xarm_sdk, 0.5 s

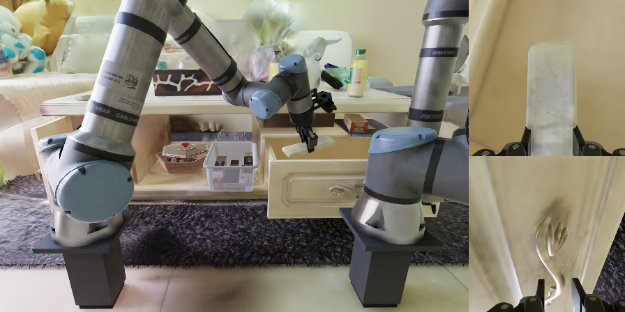R 193 -375 111, 71 57 -41, -50 0 -86, 30. L 350 -247 208, 39 -30 -87, -91 -25 -32, 40. Camera -570 -3 493, 94 1 -33, 0 -100 -1
right.set_servo_cartesian([193.5, -375.5, 111.0, -115.5, 16.8, -59.2])
right.set_gripper_position(286)
left.set_servo_cartesian([350.3, -247.0, 207.8, -159.8, -21.5, -82.7])
left.set_gripper_position(389)

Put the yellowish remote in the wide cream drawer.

right.set_servo_cartesian([193.4, -375.5, 111.2, -115.6, 16.7, -59.2])
right.set_gripper_position(285)
left.set_servo_cartesian([350.6, -252.3, 199.5, -160.1, -21.5, -83.3])
left.set_gripper_position(1)
